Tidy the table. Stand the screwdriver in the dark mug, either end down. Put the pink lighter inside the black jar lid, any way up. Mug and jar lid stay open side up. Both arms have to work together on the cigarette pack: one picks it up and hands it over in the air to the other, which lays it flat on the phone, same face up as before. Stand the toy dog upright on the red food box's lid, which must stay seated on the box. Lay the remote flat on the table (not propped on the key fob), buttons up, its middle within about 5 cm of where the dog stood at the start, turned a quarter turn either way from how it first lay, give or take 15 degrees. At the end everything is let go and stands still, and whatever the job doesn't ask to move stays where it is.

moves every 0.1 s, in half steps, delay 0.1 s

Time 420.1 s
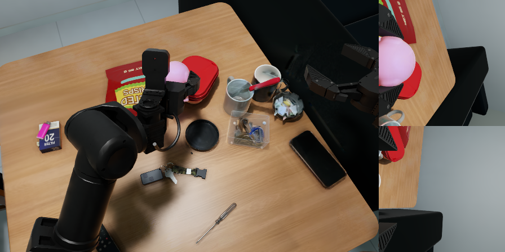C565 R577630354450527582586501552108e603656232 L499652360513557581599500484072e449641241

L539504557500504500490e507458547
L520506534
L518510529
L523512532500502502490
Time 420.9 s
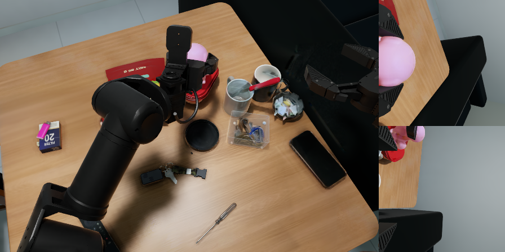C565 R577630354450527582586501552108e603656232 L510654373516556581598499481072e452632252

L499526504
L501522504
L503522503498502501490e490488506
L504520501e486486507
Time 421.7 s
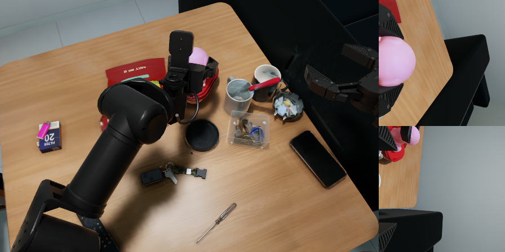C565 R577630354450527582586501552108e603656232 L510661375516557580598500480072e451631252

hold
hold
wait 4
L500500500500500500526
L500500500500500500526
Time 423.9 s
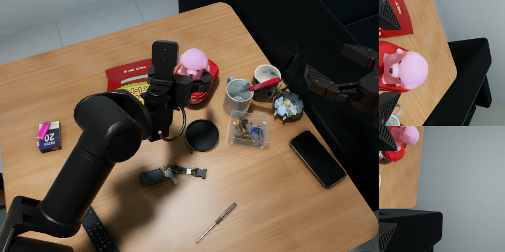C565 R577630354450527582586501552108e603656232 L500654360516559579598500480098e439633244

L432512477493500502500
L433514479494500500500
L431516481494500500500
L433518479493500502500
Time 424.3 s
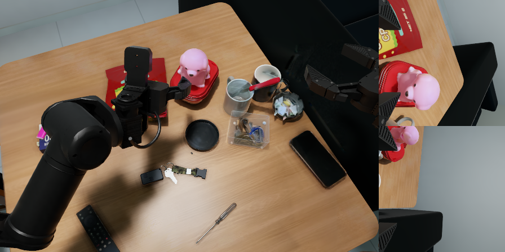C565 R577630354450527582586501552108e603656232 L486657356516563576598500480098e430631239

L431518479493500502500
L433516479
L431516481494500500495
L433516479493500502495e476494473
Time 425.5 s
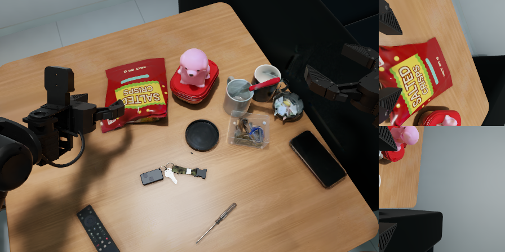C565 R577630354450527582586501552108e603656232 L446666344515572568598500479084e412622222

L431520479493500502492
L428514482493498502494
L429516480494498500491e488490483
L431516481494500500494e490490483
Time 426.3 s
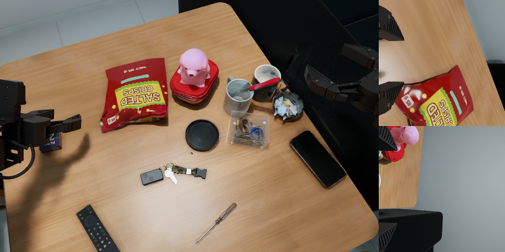C565 R577630354450527582586501552108e603656232 L419673336514578560598499478066e407616216

L455508489497498503495
L465508491498500501492
L462508488496500499493
L452510486496498501495
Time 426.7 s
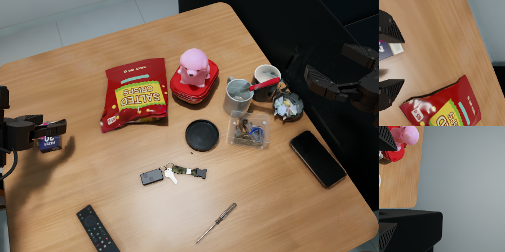C565 R577630354450527582586501552108e603656232 L410676333513580558598499478058e405614215

L472504495
L479504495498500501493
L479504495498500501494
L477504494500498502495
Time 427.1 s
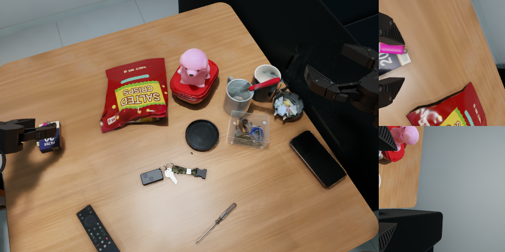C565 R577630354450527582586501552108e603656232 L405677332513581557598500478052e405612214

L481502495
L483502496
L483506494498500500500
L483506494
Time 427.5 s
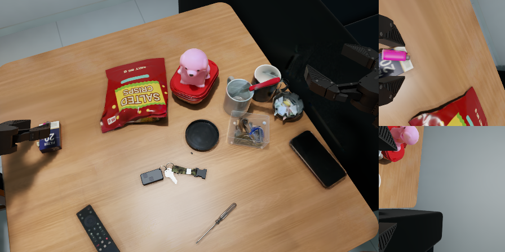C565 R577630354450527582586501552108e603656232 L402678331512581557598500479050e404612214

L483502496
L488500497
L494500499
hold
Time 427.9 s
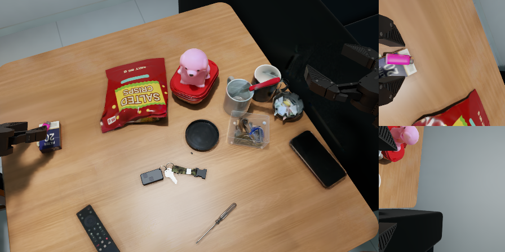C565 R577630354450527582586501552108e603656232 L400678331512582557598500479050e405612214

hold
L498516508498504500500
L500532516498506500500
L505538520500506500500
L506536518500508500500
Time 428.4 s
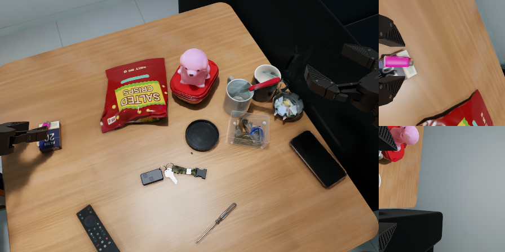C565 R577630354450527582586501552108e603656232 L400683333514582556597500475050e406613217

L503528513
L503518511
L502508507500502500460
L503502503500502500460
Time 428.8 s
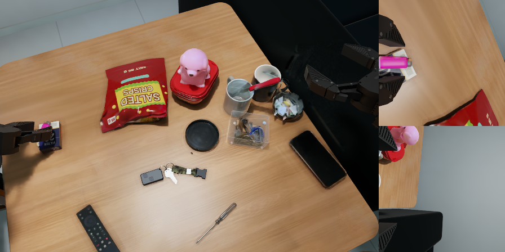C565 R577630354450527582586501552108e603656232 L400687335515582555596500473042e408615220

L504500501500500500460
L503500503500500500477
L506500501500500498480
L504500501500500498480
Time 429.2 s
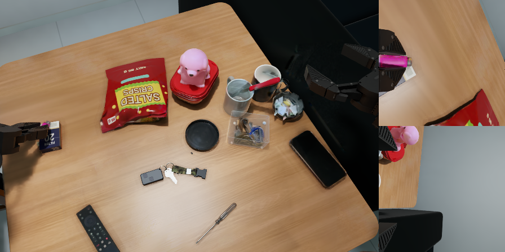C565 R577630354450527582586501552108e603656232 L400687335515582555596500473020e408615220

L504500501500500500480
L502466500
L502430500
L497438505
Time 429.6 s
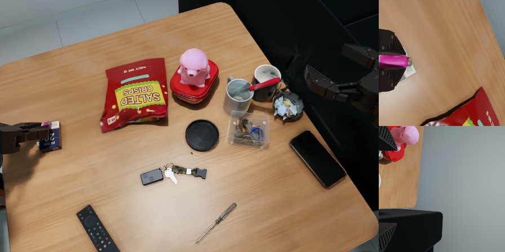C565 R577630354450527582586501552108e603656232 L401681334516583554596500473020e407614220

L497474505
hold
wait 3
L516502492
L534500486
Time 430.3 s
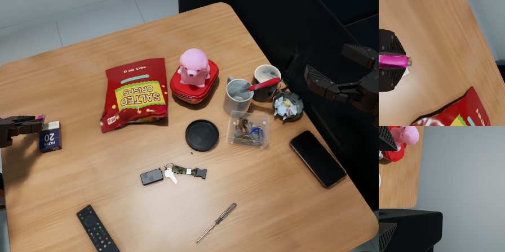C565 R577630354450527582586501552108e603656232 L402678335515582555596500473020e406612219

L552498480500504500490
L562498476
L566498475
L567498478
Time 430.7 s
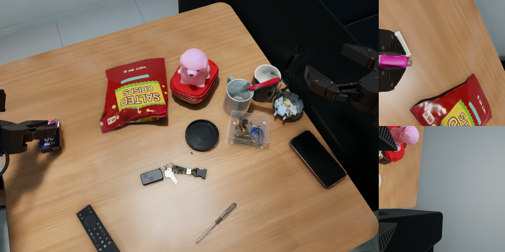C565 R577630354450527582586501552108e603656232 L413678330516582555596500472020e405613215

L567498480500504500490
L567500480
L564500481
L566498481
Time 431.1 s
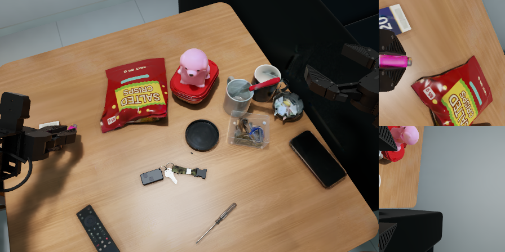C565 R577630354450527582586501552108e603656232 L427678326517582554596500471020e405615212

L568498484502504500490
L574500485e515530499
L573502487e517536504
L575498488
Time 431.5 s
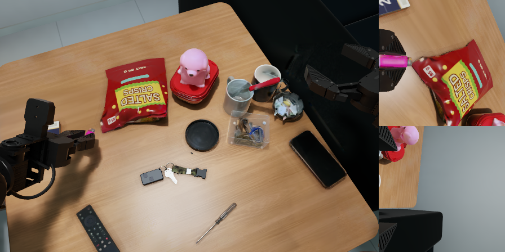C565 R577630354450527582586501552108e603656232 L441678323517582555595500469020e407619211

L570498491500502500490
L572500493
L574500494500504498490
L573500496
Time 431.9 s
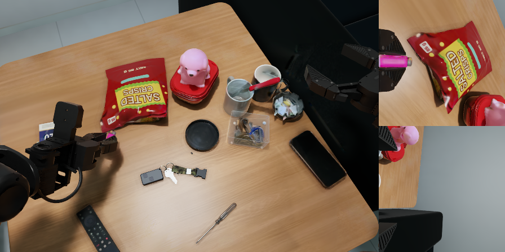C565 R577630354450527582586501552108e603656232 L455678321518582554595500468020e411625214

L571500497
L574500500500504500490
L572502501
L571502503
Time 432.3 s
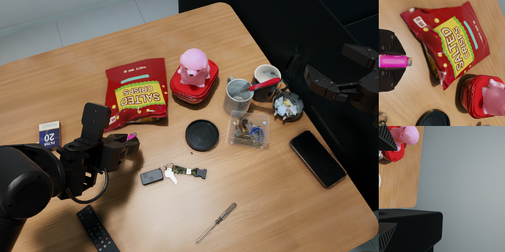C565 R577630354450527582586501552108e603656232 L469679321518582554594500467020e416630219

L573500506e524514529
L573502506500504498490e523510531
L569502511
L569504513
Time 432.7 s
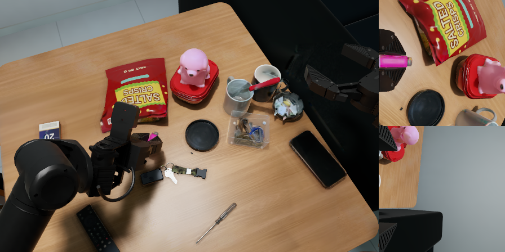C565 R577630354450527582586501552108e603656232 L483680322520582554594500466020e423634225

L571504513
L568504517500502500490
L569504519e534502539
L567506521500504500490e534498539
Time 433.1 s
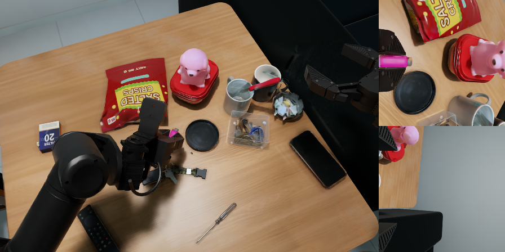C565 R577630354450527582586501552108e603656232 L497681325520582553594500465020e432638232

L566506523
L566504523
L540502514
L532506512
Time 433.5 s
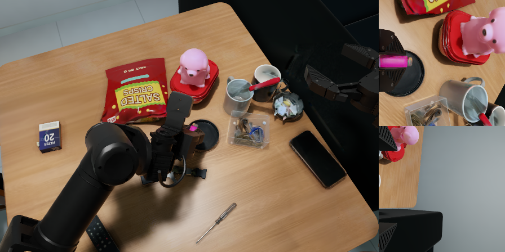C565 R577630354450527582586501552108e603656232 L510682328522582553593499463020e439638238

L531512516
L538510512
L517516506
L505520505e496496501
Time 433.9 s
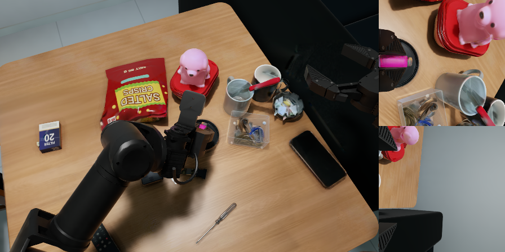C565 R577630354450527582586501552108e603656232 L515684331521582553593500463020e443639240

L500522502e492496498
L496518501
L495514503
L498514501
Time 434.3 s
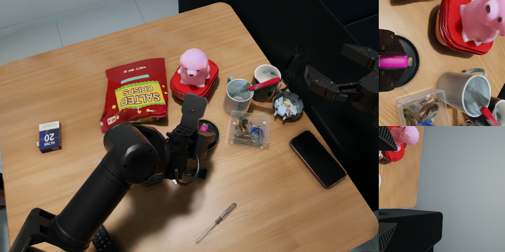C565 R577630354450527582586501552108e603656232 L515688331522582553593500463020e442639240

L496518501
L498518500
L496512499
L496504499
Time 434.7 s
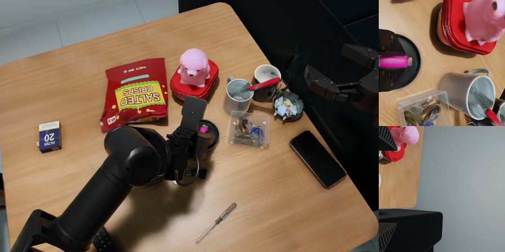C565 R577630354450527582586501552108e603656232 L515691331521582553593500463020e442639239

hold
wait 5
R493508488490502500500 L500500500500502500516
R485514478479502501500 L500500500500502500516
R475510469471502499500 L500500502502500500514
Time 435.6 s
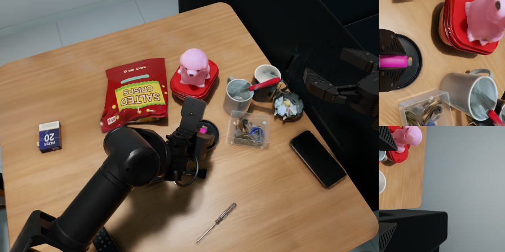C565 R576633351451534580586506550108e604656234 L515691331522582553593499463029e442639239

R474516465475502500500 L500500502502500500506
R481496479484502500500
R482510473471504499500e630438549 L500484500
R492518465458508496500e671408559 L500466500
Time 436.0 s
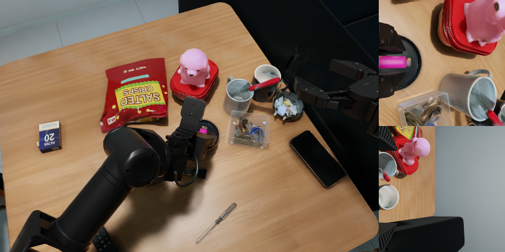C565 R571636347451543576586512549108e609653241 L515690330521582553593500463034e442639239

R485522445445510497500e697378555 L489452495500496500500
R484518424435514498500e705356553 L478452488500494500500
R489530403422518499500e697342553 L462466478500490500500
R496554390405524499500e671340559 L448482470500486500500
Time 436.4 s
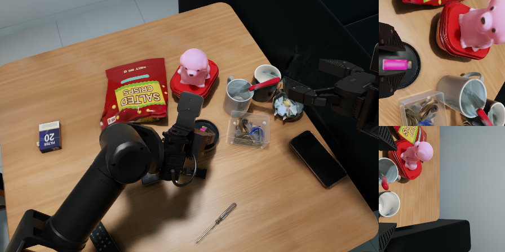C565 R563635346450548572585514550108e624644245 L510682328518582554594500467035e439639238

R503572381396528497500e645340563 L445488466498486500500
R507584380391530491500e620342565 L447486466498486500500
R508594385392528486494e593350564 L446486468498486500500
R506590394406524481494e567366562 L447486466498486500500
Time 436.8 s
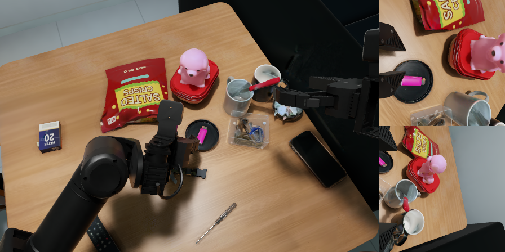C565 R558641332453573550588535532107e640627253 L499679321513583554597500477035e433640230

R496572415428518482492e538394555 L445486466500484500500
R482546440453512488494 L445486466500484500500
R471534450463510493493 L447488464498486500500
R465532448464510495495e482488539 L445488466498486500500
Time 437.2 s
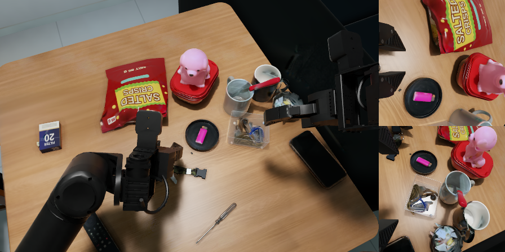C565 R555653317465592520594534506099e645613262 L487677314507584554599500487035e427640222

R462530447466510496492e479496534 L445488466498486500500
R467530449469512492494 L445488466500484500500
R462530445468512494491 L447486466500484500500
R459530442470512495493e467522527 L447488464498486500500e453464455
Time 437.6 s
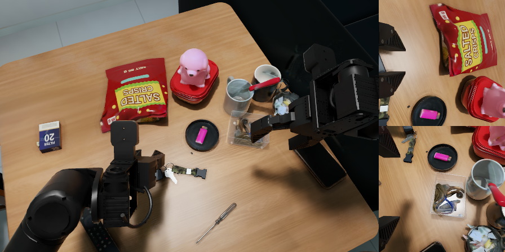C565 R549659306470595500595530489091e640615269 L476674307501585553600500498035e420636213

R461530443473512491489e471502532 L445486466498486500500e449456454
R465528444474512489491 L445488466498486500500
R463528443476512488487 L449488465498486500500
R463530443479512486490e467490541 L445488464498486500500
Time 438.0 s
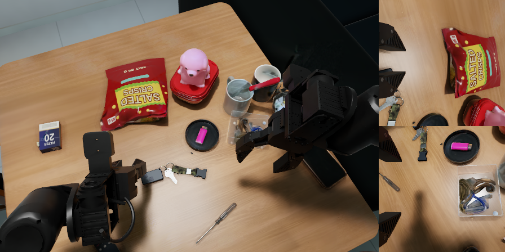C565 R541666295476596485595519474079e633617274 L464672300496586552600500508035e411629203

R465532444481512487486 L445486464500486500500
R467536449483512487490 L445486466500484500500e463436450
R480522466490506491494e475494525 L470492478498490500500e474452473
R483524475493504494492e481494520 L472494481498494501500
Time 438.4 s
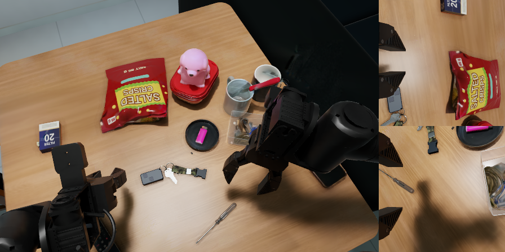C565 R535672285482595474593508465066e627618280 L454669294491586550598500518035e405620194

R484528480493506494494 L470494478498492500500
R486534474489506493495 L464492479500490500500
R491520485493504494500 L483496487
R496520491e493490511 L486496488500498500500
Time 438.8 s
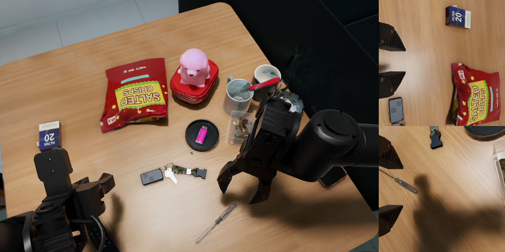C565 R533677281485594471592502461061e624618282 L449668290488586549597500523035e402612190

R496522493e497484512 L486496488500496500500
R501520496499502498500 L484496490
R500518498 L490498491498496500500
R499516498 L488498491
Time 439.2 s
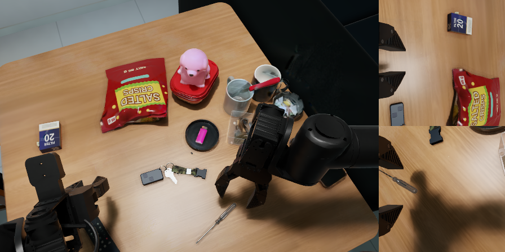C565 R532681281486594470592501460061e623617284 L446667288487587548597500525035e400606187

R497516495 L489496493500496500500e492464492
R497516495499500498500e494494507 L487496493
R497516495e494492509 L492498492
R500508500 L495500495
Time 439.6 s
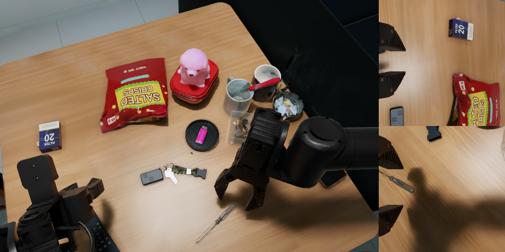C565 R532684280486594469592500460061e622618284 L443667287486587548596500527035e399600186

hold
hold
hold
R495516495
R491532487
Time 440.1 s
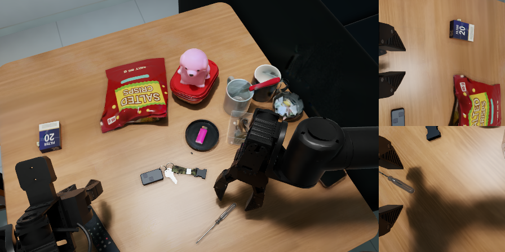C565 R532685280486594470591500460061e621618284 L443667287486587548596500527035e399598186

R490540481
R492538482
R495528486
R496518491
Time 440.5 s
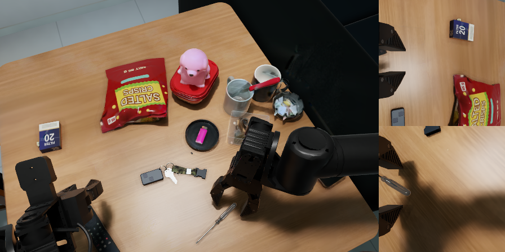C565 R530692277486594470592500460061e620620284 L443667287486587548596500527035e399598186

R499510496498502500460
R499504498498502500460
R500502498500500500460
R498500500500500500466
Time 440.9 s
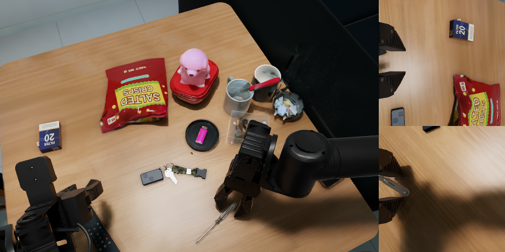C565 R530693276487594469591500459023e619621283 L443667287486587548596500527035e399598186

R500500500500500500478
R500500498500500500488
R500500498500500500488
R500500500500500500488
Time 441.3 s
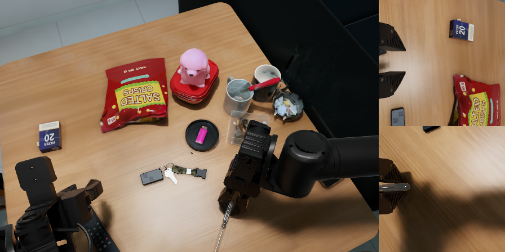C565 R530693276487594469591500459013e619620284 L443667287486587548596500527035e399598186

R500460500
R500420500
R497438505
R496478507
hold
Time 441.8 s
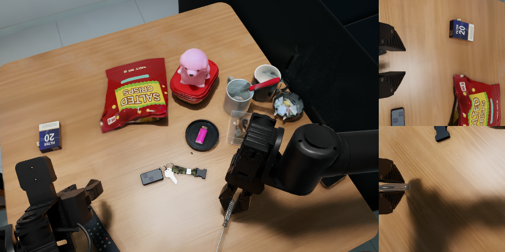C565 R530683276486594469591500459013e620618285 L443667287486587548596500527035e399598186

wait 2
R502472507501498502490
R503444513503494503490
R502420540513486507490
R504410557517478513490
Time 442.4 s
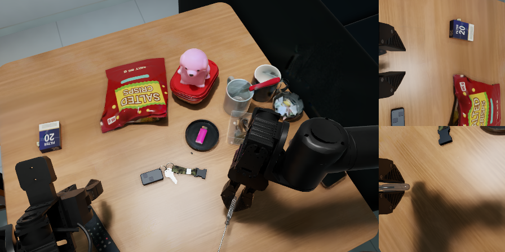C565 R530674278486595470593503464013e621614286 L443667287486587548596500527035e399598186

R507412572521474515490
R509420579523472514490
R511428581523472514490
R511430579523472516490
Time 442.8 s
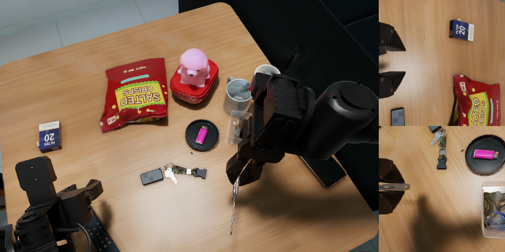C565 R532658292481596481598516487013e625606287 L443667287486587548596500527035e399598186

R511434579523474516490e522450501
R514436578525476515490e520452501
R518438577526476513490
R515440572525474515490
